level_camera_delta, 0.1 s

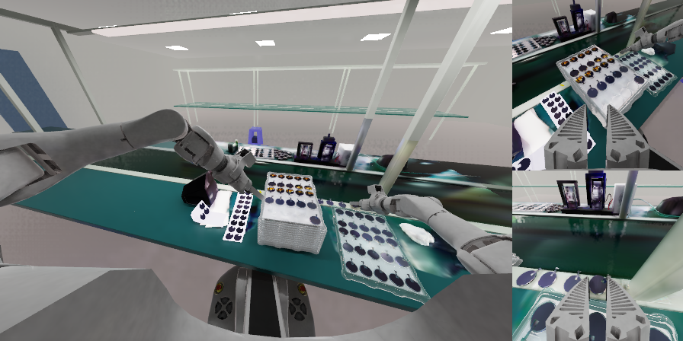R 605 621 663, 8 67 74, 99 0 -10, 40. L 6 398 481, 47 80 38, 63 0 -78, 47. Base. Camera 658, 0 51 86, 100 0 0

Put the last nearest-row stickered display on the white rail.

R500505499500500500486 L500500500500500500499 B500500500
